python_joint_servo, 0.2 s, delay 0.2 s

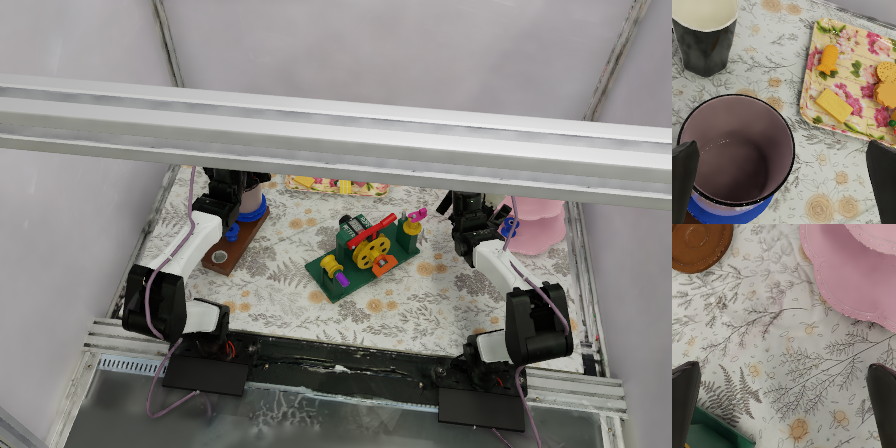R joints 19 65 39 -2 29 32, 347 -253 179, 89 -21 -40, -33 -90 -28, 86. L joints -10 58 43 0 -16 -20, 358 285 252, 96 13 -23, 19 -95 25, 85. Camera -585 -59 1262, 62 8 -78, 13 -99 0
right.servo_j([0.325, 1.136, 0.678, -0.028, 0.505, 0.562])
right.gripper.move(0.086)
left.servo_j([-0.178, 1.020, 0.752, 0.008, -0.286, -0.352])
left.gripper.move(0.085)

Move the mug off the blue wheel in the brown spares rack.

left.servo_j([-0.129, 1.208, 1.090, -0.482, -0.096, -0.211])
left.gripper.move(0.059)
